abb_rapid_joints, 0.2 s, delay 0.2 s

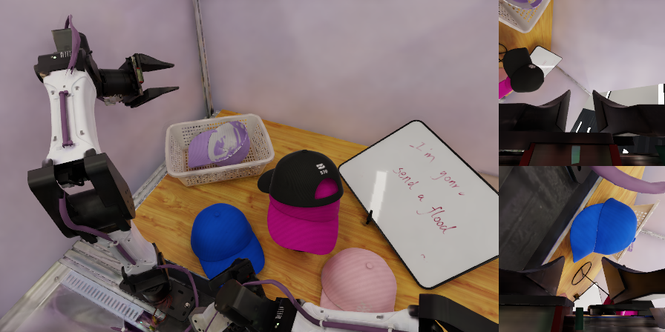R joints 89 104 53 2 22 -64, 101 116 59, 38 62 -69, 40 56 73, 80. L joints 46 85 99 -61 63 -84, 331 401 416, 85 -40 -34, 50 44 74, 44. Camera -121 -4 732, 62 28 -73, 41 -91 -1
T_ROB_R: MoveAbsJ [89.4,103.8,53.4,2.2,21.8,-64.4], vmax, fine, tool0;
T_ROB_R: g_MoveTo 79.9;
T_ROB_L: MoveAbsJ [45.6,84.7,99.0,-61.3,63.0,-83.9], vmax, fine, tool0;
T_ROB_L: g_MoveTo 44.1;

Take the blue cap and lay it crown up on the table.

T_ROB_R: MoveAbsJ [91.7,96.2,51.5,-5.8,24.9,-62.1], vmax, fine, tool0;
T_ROB_R: g_MoveTo 80.3;
T_ROB_L: g_MoveTo 44.7;
